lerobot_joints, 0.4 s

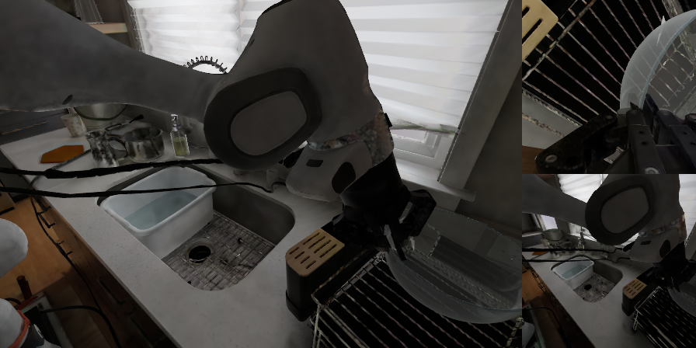R joints -80 10 35 -102 -16 136 108, 474 -536 263, 23 -39 -89, 50 -74 46, 5. Camera 156 -567 560, 63 57 -52, 66 -75 -2
{"j1.pos": -79.9, "j2.pos": 9.5, "j3.pos": 34.6, "j4.pos": -102.1, "j5.pos": -15.7, "j6.pos": 136.4, "j7.pos": 108.2, "grip.pos": 6}

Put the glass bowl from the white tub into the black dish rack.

{"j1.pos": -75.4, "j2.pos": 18.2, "j3.pos": 30.5, "j4.pos": -100.4, "j5.pos": -23.5, "j6.pos": 142.5, "j7.pos": 116.6, "grip.pos": 0}
